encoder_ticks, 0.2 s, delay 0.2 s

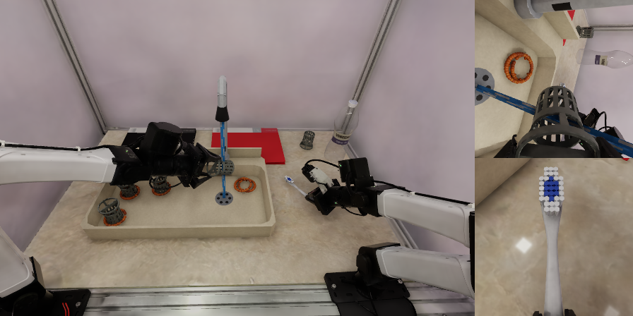R joints 7 57 19 -10 -16 -26, 257 -320 57, 60 36 -71, 59 -80 10, 12. L joints -53 97 64 2 5 -87, 286 -8 177, 45 -74 -50, 25 -43 86, 58. Camera -199 -35 638, 75 -7 -66, -7 -100 2
2125,2698,2265,1936,1861,1753,12,1444,3148,2779,2070,2104,1061,58

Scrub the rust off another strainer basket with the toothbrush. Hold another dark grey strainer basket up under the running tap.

2122,2755,2218,1968,1830,1741,0,1442,3151,2781,2064,2101,1061,18
